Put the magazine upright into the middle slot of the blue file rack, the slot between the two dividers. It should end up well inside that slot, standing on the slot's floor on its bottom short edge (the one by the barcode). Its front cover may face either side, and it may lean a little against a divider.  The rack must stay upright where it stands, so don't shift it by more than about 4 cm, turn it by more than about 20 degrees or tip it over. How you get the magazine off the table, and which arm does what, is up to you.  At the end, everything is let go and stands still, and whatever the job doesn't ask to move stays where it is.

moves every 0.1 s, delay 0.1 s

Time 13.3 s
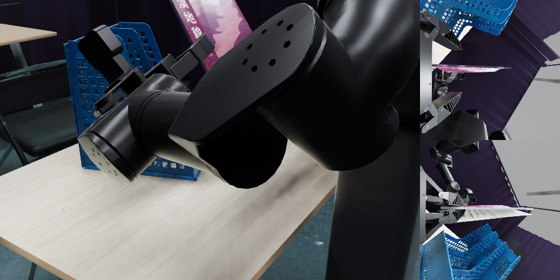C523 R524558483417466457445563555005e651544487 L492543453535477591569441459095e522529335

L508502539501499500460
L511497539501500500460
L510493532501500500460
L506494519501500501460
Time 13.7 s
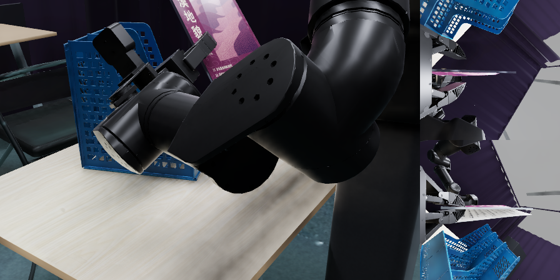C523 R524557483417465457445563555005e651544487 L495543466534477591569440459054e521535340

L505497509501501500460
L501500504500500500464
L500500502499500500479
L500501501499500501493
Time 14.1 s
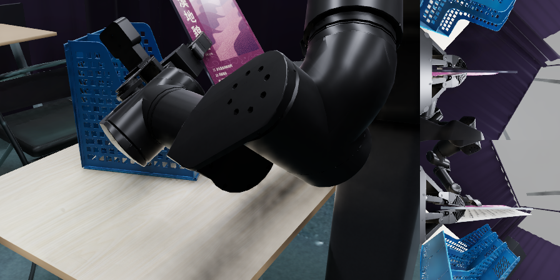C523 R524557483417465457445563555005e651544487 L496542469534476591569441459007e521538343

hold
hold
hold
R511501502500500500540
R521501503500500500540
